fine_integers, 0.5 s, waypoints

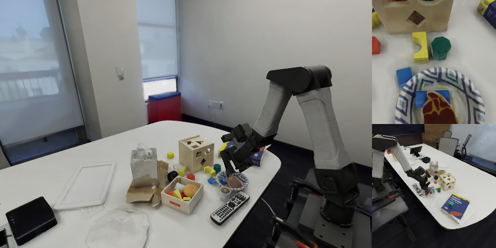R 352 -143 90, 58 -25 -78, -38 -93 2, 68. Camera 42 539 602, 61 -71 -36, -76 -65 -2
35184,-14314,9026,27809,-5384,9812,6763

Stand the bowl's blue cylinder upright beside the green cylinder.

39467,-16062,3946,27819,-5133,10021,6753
